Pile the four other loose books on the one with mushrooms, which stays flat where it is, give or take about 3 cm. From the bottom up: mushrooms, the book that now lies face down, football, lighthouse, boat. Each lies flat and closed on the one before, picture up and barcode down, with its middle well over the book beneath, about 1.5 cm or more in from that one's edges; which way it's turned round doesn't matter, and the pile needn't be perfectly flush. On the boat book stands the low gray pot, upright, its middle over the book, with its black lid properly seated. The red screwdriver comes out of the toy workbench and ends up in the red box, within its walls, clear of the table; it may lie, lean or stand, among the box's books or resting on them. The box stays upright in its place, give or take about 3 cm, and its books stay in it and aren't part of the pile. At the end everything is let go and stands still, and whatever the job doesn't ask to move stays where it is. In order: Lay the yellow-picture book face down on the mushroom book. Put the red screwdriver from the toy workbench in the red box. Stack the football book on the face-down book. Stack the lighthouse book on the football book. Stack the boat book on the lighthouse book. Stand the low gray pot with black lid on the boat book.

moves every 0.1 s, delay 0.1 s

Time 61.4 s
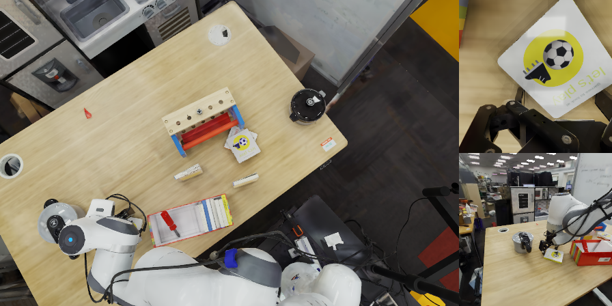C580 R404767238495600507422500438085e508643207

R511497462502494502500
R513497459502493502500
R511498465502494502500
R514497462502493502500
R516497460503492503500
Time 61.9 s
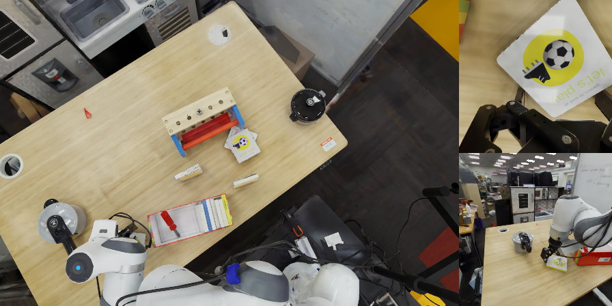C580 R408767225492599510427501432085e512638201

R514497467502493503500
R519496465502493503500
R522496464503493504500
R520496471503494503500
R526496471503495504500
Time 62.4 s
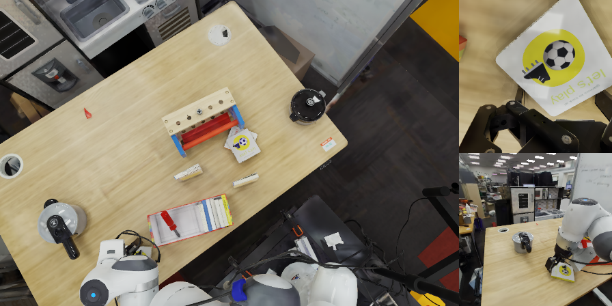C580 R414767212486598512433500425085e517633197

R531496473504496504500
R526496481504497504500
R533495484503498503500
R538496486503499503500
R532496491502500502500
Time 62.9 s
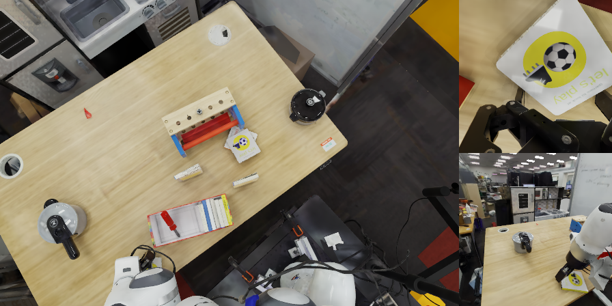C580 R425767204481597516437500423085e524628193

R536496492502501502500
R539495493
R529495496
R518495498
R502481503502500500500
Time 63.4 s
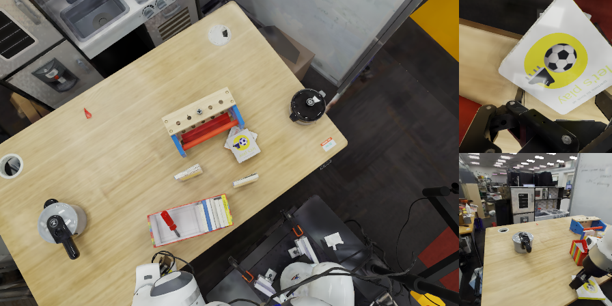C580 R438766201480596517436500423085e532624191

R490467506504499500500
R491463502510494497500
R497464497516489493500
R502471490520485491478
R504478487521484490478
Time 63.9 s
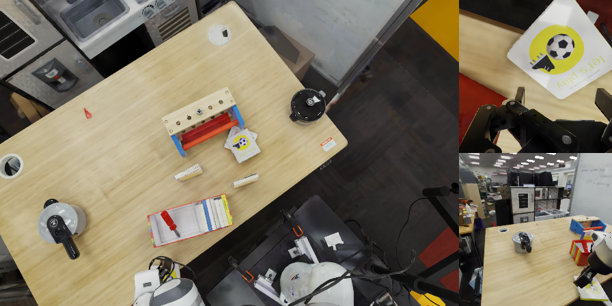C580 R439758200482595526443511419083e538621189

R505484487522485490480
R504487488522486489490
R503488488522486489500
R502488487522487488500
R502490487522487488500
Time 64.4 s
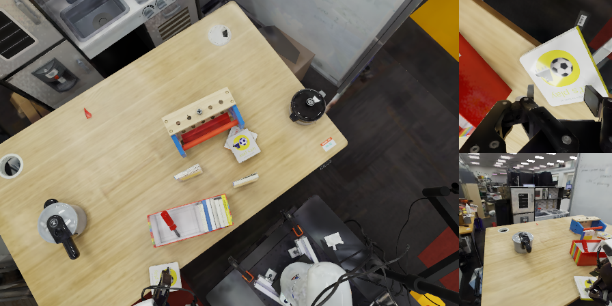C580 R446755194487588546463539416062e541621185

R501491486522487487500
R500495485522486486500
R499497485521487486500
R494499488515490489500
R492501489513491489500
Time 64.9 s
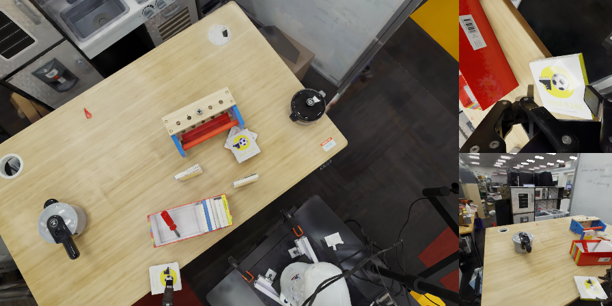C580 R452754189490575565483563424062e538622180

R491501492512492489500
R491500492512493489500
R490500491511494491500
R490501490510494491500
R490502491510494491500
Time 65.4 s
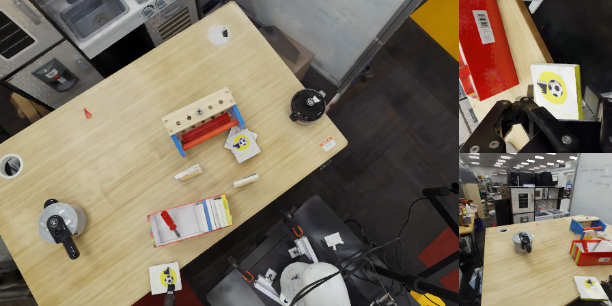C580 R454756187492568573496573432062e533624177

R491503491510495491500
R490502492508496492500
R488501492505497494500
R487499493503498496500
R486497495502499497500
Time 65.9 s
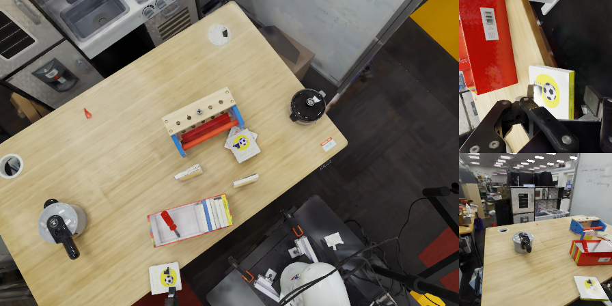C580 R455758186492563577503578437062e529626175

R487496495502499497500
R487496495502499497500
R489497495
R493500496
R497501498
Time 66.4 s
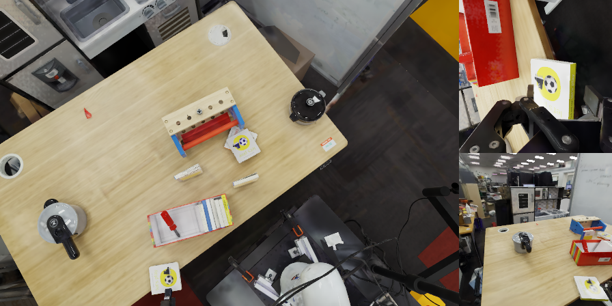C580 R452756185492561579505579439062e527627175

hold
hold
R502499502
R502499501
R502499501
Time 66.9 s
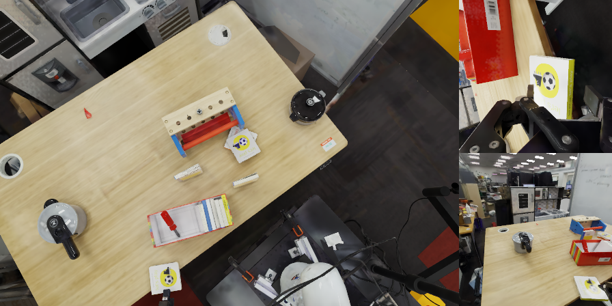C580 R452757185493561579506579439062e526628174

R502499500
R502499500
R502499500
R502499500
R502499500
R496502503500496500500
R490506506500492500500
R488511512500492501500
R488516517500492501500
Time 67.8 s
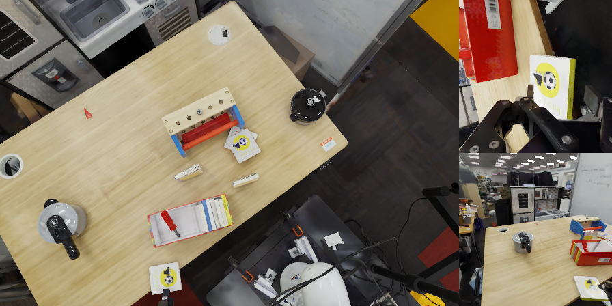C580 R450757185491561579508579439062e525628175

R490520520499494501500
R492522522499496501500
R493523521
R493524521
R494519514
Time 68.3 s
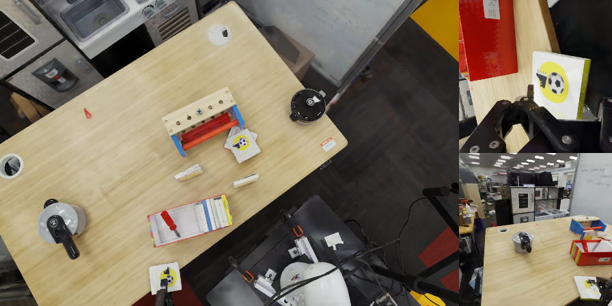C580 R448762193489562578511579439062e524629177

R495515508
R496502501500499502460
R497491496500499503460
R496482497500499503460
R497475498500499503460
